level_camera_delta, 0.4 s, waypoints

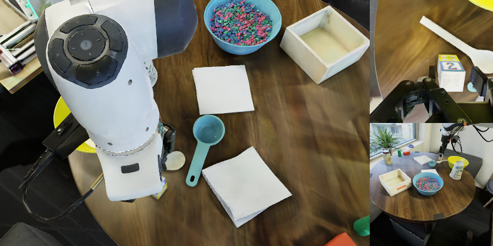R -61 559 174, 6 100 -3, 58 -1 81, 51. Camera 615, 0 89 45, 100 0 0

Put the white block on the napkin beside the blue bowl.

R505506495497500499449
